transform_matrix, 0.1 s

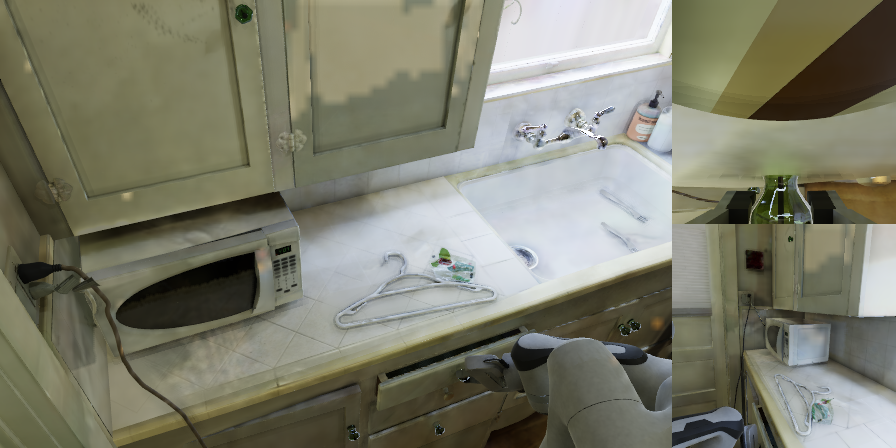R 313 -166 -145, 68 54 -50, -18 -53 -83, 28. Camera -38 544 1033, 57 -47 -67, -63 -77 0
matrix: 0.713 -0.184 0.676 0.313 -0.650 -0.533 0.541 -0.166 0.261 -0.826 -0.500 -0.145; gripper: 0.028

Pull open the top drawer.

matrix: 0.714 -0.182 0.676 0.272 -0.649 -0.533 0.543 -0.152 0.261 -0.826 -0.499 -0.145; gripper: 0.024
